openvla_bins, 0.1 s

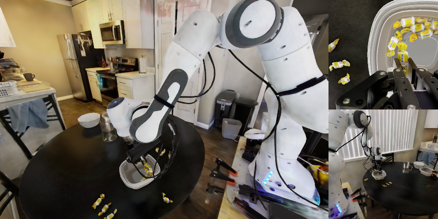R -103 256 654, 19 82 55, -74 49 -46, 14. Camera 578, 0 -91 -41

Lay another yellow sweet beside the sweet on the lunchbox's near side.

143 134 116 123 124 133 1
